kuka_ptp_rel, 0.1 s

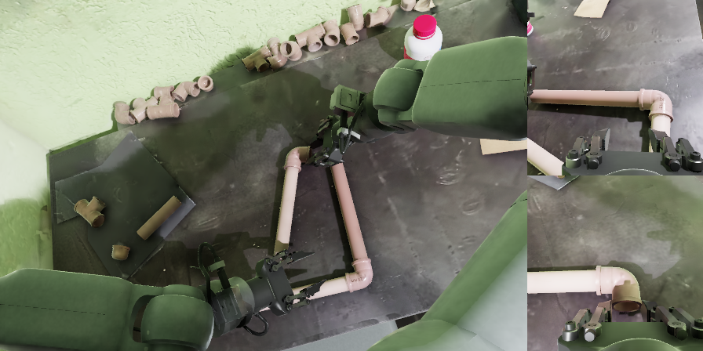R joints 14 32 -96 81 60 3 -26, 476 -216 15, 23 57 -79, 92 -39 -1, 34. L joints -1 -71 92 -111 -57 28 -32, 240 -168 64, 24 -65 -72, -97 -11 -22, 50. Camera 76 -244 847, 42 14 -90, -24 -94 -26

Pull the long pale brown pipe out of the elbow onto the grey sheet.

R: GRIP(0.0)
L: PTP_REL {A1 1.37, A2 -1.08, A3 -0.65, A4 1.01, A5 -2.49, A6 -0.89, A7 -4.70}
L: GRIP(49.9)
